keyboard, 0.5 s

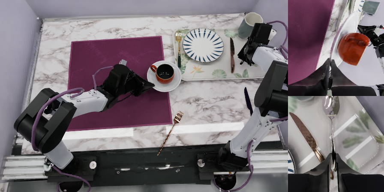R 474 786 501, 42 74 52, 80 -2 -61, 10. L 20 755 346, 67 52 53, 40 -85 33, 5. Camera 839, -1 93 36, 100 1 0

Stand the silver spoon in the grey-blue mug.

R> r1 w1 x10 L> x5
